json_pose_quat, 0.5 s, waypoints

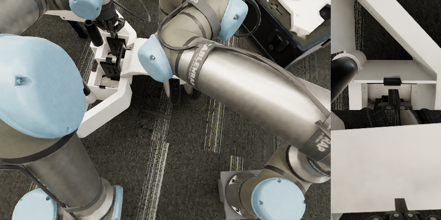R 450 -51 383, 0 0 -100, -18 -98 0, 0. L 633 170 290, 0 0 -100, -16 -99 0, 0. Camera 81 -8 945, 31 -3 -95, -4 -100 2
{"right": {"position": [0.450, -0.051, 0.383], "rotation": [0.002, 0.996, -0.089, -0.001], "gripper": 0.000}, "left": {"position": [0.633, 0.170, 0.290], "rotation": [0.002, -0.997, 0.080, -0.001], "gripper": 0.000}}

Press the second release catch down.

{"left": {"position": [0.602, 0.176, 0.294], "rotation": [0.001, -0.997, 0.079, -0.002]}}
